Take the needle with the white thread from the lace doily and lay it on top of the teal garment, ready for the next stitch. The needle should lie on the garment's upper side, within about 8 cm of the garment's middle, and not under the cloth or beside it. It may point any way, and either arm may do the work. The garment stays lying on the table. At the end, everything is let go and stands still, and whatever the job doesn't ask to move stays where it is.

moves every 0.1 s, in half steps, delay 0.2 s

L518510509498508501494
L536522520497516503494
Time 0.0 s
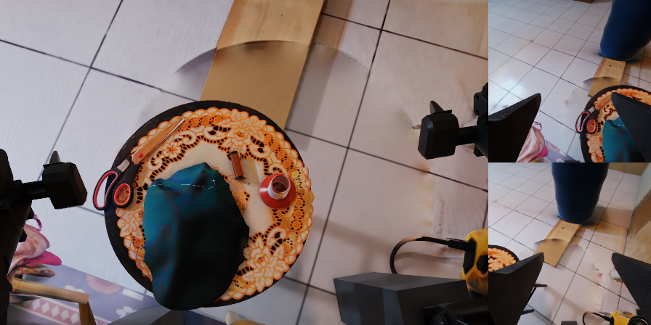C578 R581663307489565575599498517086 L419663282486564575598500518086

L556534531491526505490
L568542538488536508493
L576546543486546509487
L581552544486552509493
L578550543486554509486
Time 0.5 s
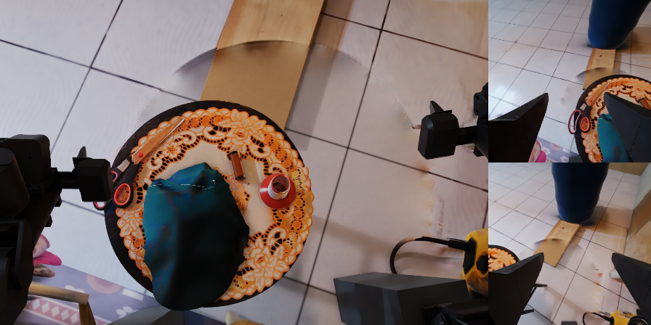C578 R581663307489565575599498517086 L431671289499570572600504497067

L573548540485554511494
L571550539485554511487
L568550538485554511495
L566552536484554509488
L566552536484554509494
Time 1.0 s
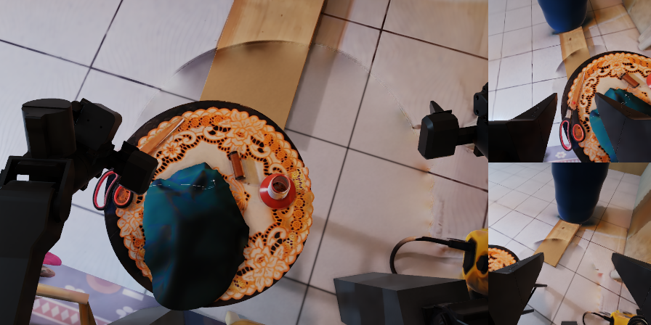C578 R581663307489565575599498517086 L449684300524580555587508451042

L568560536485554511489
L568562536485554511500
L567568534484552509500
L567576534484552509500
L557572529490542507500
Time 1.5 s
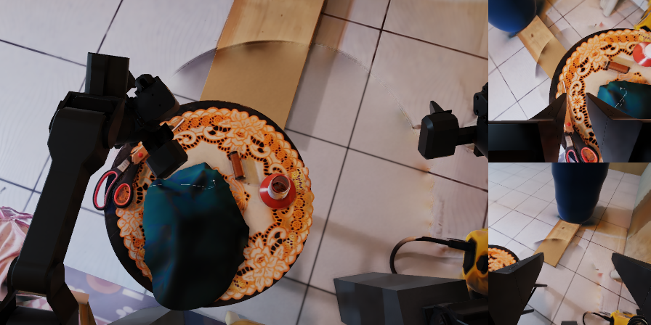C578 R581663307489565575599498517086 L466700309537589528554504416025

L546566521492532507500
L531550513496516501500
L522538510
L510522505
L503506503
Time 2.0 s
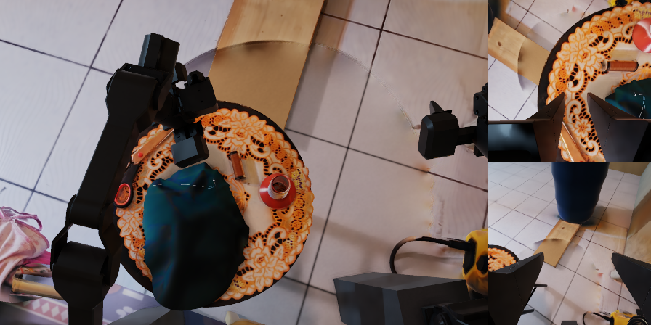C578 R581663307489565575599498517086 L478716314538592509528498404027

hold
hold
hold
hold
L508512506501500502494
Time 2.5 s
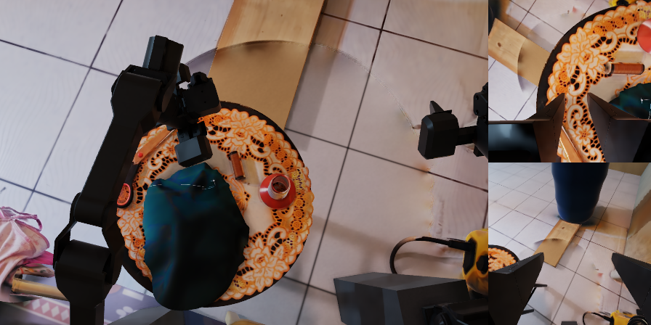C578 R581663307489565575599498517086 L479718314538592509528498404027

L514524512501498502494
L516534512498498501493
L514536512500500500495
L507532508
L506530505
L503522501
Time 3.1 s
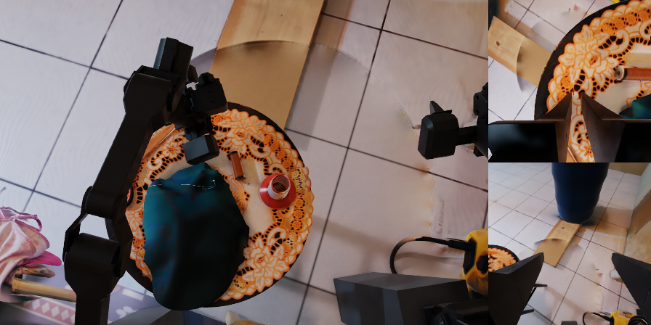C578 R581663307489565575599498517086 L482725317538592510529498404013

L500518500
L500506500
hold
hold
hold
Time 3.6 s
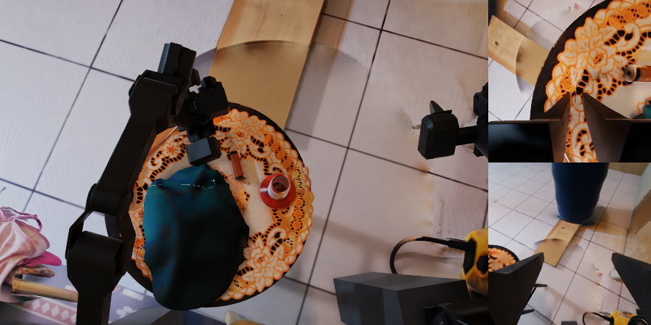C578 R581663307489565575599498517086 L482729317538592510529498404015

L500504500
L500506500
L500508500
L500508500
L499508498
L500508500
L500508500
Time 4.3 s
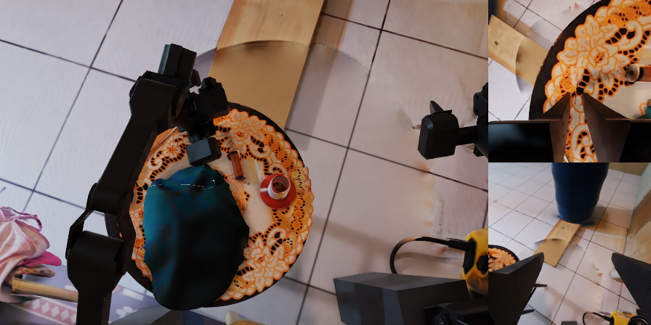C578 R581663307489565575599498517086 L482730317538592510529498404015

L500506500
L499506498
L500506500
L500508500
L500500500
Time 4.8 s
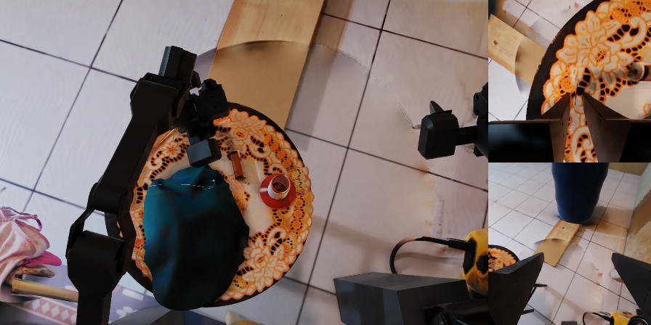C578 R581663307489565575599498517086 L482732317538592510529498404015

hold
hold
hold
L500500500500500500486
L500502500500500500486
hold
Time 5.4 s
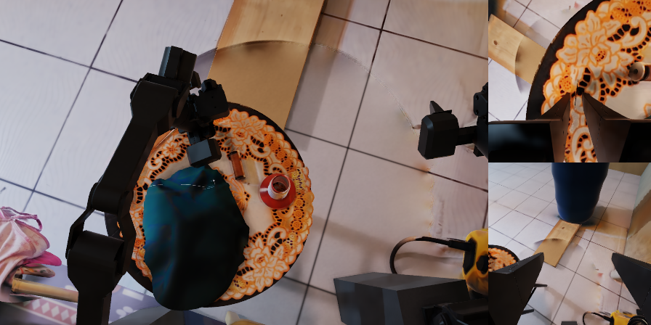C578 R581663307489565575599498517086 L482732317538592510529499404008

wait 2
L500494500
L500488500
L492474494
L486462488
L480460483
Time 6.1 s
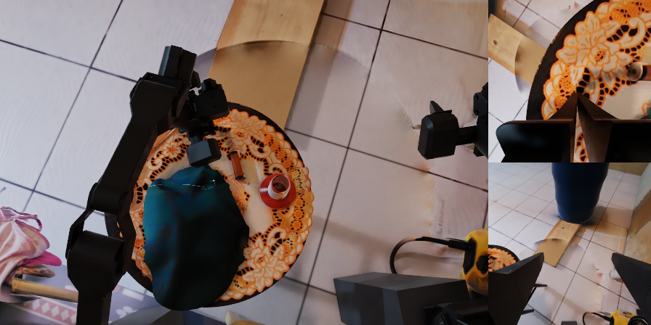C578 R581663307489565575599498517086 L482731316537592510529498404000

L480466481
L488480487
L496490495
hold
hold
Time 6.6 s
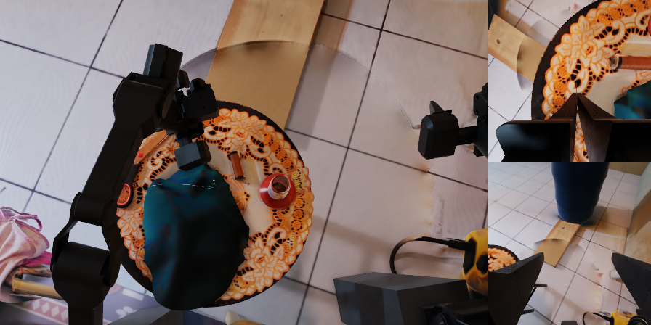C578 R581663307489565575599498517086 L478724313537592510529498404000

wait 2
L502488485
L503480468500498500500
L505476448500494500500
L506478438500492500500
L507480420500490500500
L507484408500488500500
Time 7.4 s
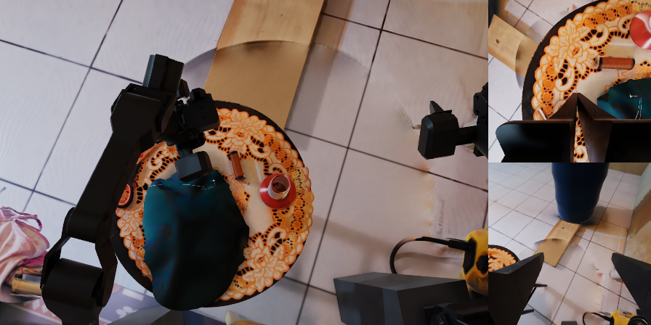C578 R581663307489565575599498517086 L479719306537592511531499405000

L509492399500488500500
L510500396500488500500
L508512405500488500500
L508518418500490500500
L505528436500492500500
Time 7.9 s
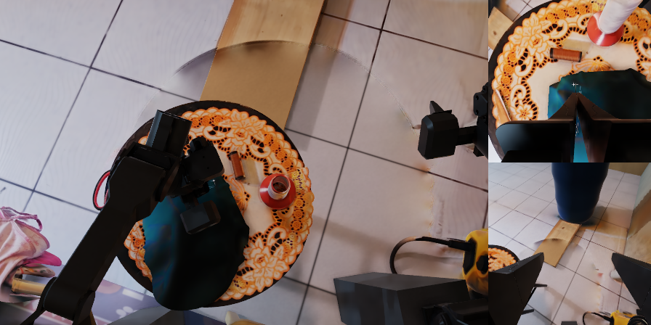C578 R581663307489565575599498517086 L481716283536592515540499408000

L503530449500494500500
L502530466
L502526479
L501514491
L501504497
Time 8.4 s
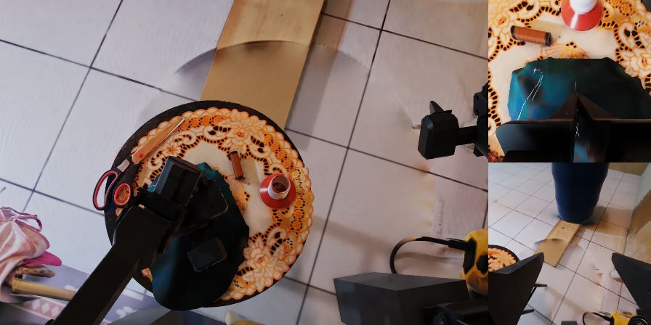C578 R581663307489565575599498517086 L482723269535592517545499411000

hold
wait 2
L500504500
L500506500
L497508499
L499508498
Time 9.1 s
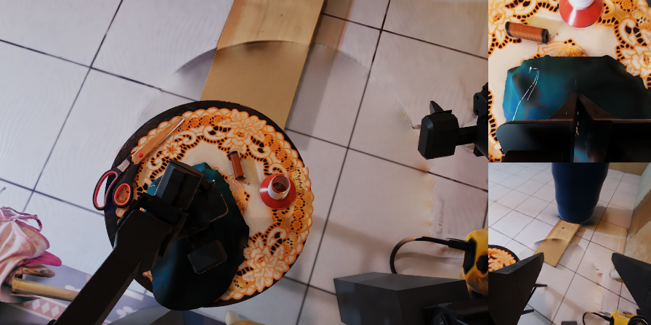C578 R581663307489565575599498517086 L482724268535592517545500411000

L498510501
L500508500
L499508498
L500500500
L500500500
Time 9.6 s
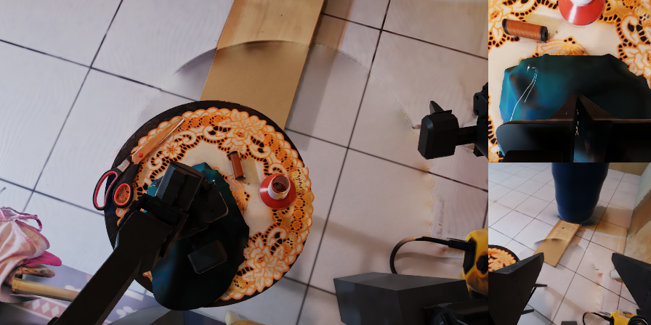C578 R581663307489565575599498517086 L482725268535592518545500411000

hold
hold
L499500498
L499498498
hold
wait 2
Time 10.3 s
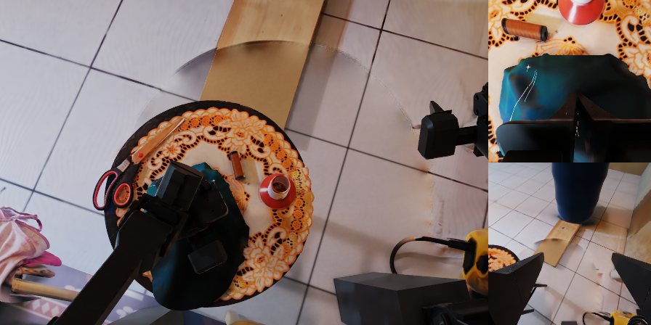C578 R581663307489565575599498517086 L482725268535592517545500411000

hold
L501498502502500499516
L500498500500500500516
L500496500500500500523
L500496500500500500508
L500478500502500499522
L497464499500500500516
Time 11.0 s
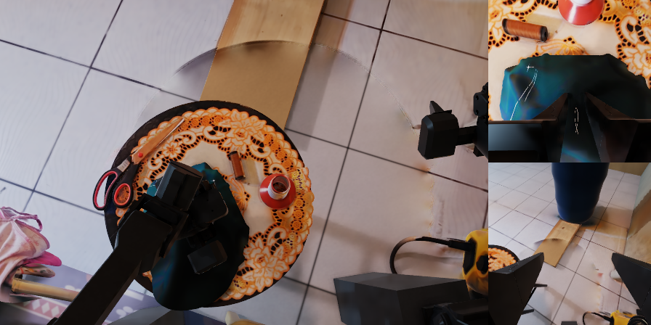C578 R581663307489565575599498517086 L482725268535592517545500411023

L494440500500500500523
L493426498502500499514
L492420496502500499523
L494422495500500500514
L495438497500500500520
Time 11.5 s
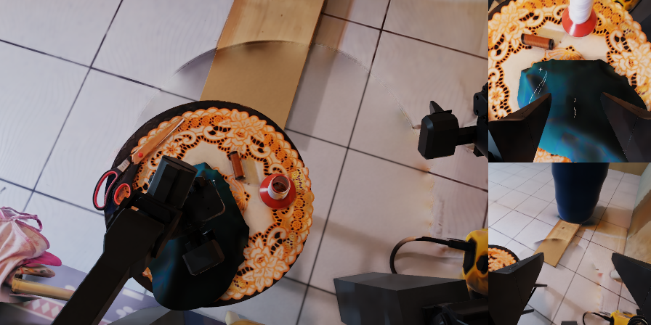C578 R581663307489565575599498517086 L481713268535592518546500411063

L497452499501500497510
L498476501501500497506
L501490502
hold
hold
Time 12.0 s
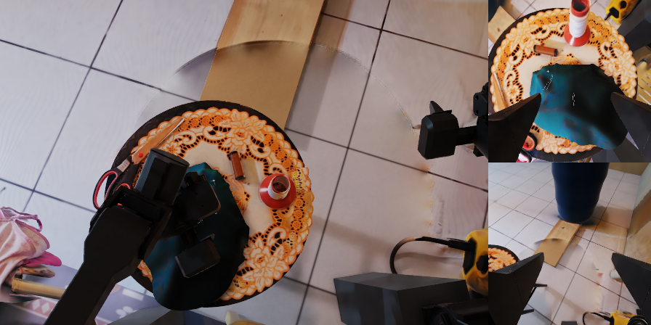C578 R581663307489566575599498517086 L480701268535592518546500411086

hold
hold
hold
hold
hold
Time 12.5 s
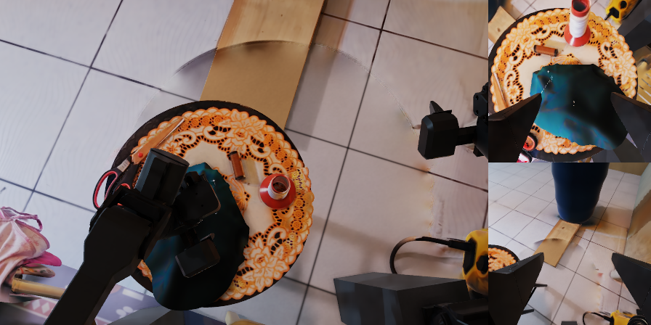C578 R581663307489566575599498517086 L480701268535592518546500411085

hold
hold
hold
hold
hold
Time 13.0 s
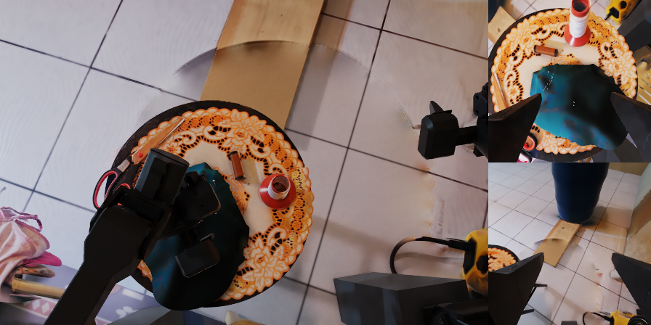C578 R581663307489566575599498517086 L480701268535592518546500411085

hold
hold
hold
hold
hold
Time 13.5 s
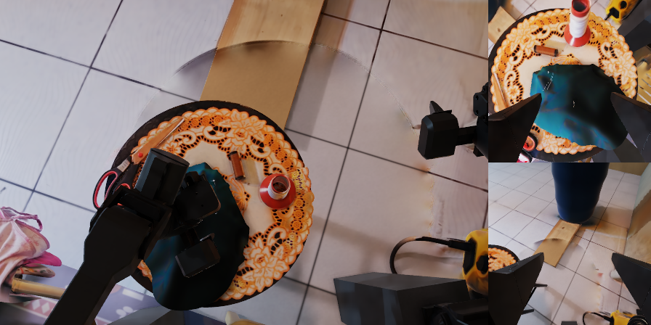C578 R581663307489566575599498517086 L480701268535592518546500411085

done
